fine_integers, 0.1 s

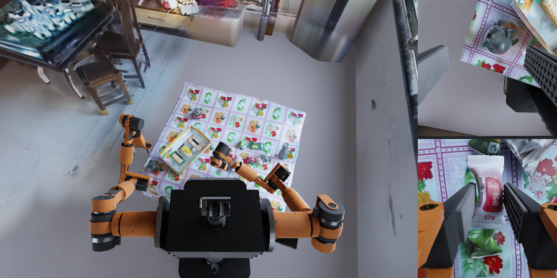R 412 -44 88, 28 -13 -95, -40 -92 1, 28. L 453 408 209, -2 1 -100, 1 -100 -1, 72. Camera -143 2 1418, 49 2 -87, 1 -100 -2
41174,-4390,8780,29731,-6125,4684,2761,45316,40822,20935,-31340,-195,324,7196

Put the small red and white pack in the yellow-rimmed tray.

41191,-4269,8992,29766,-6087,4698,2464,45316,40822,20935,-31340,-194,324,7196
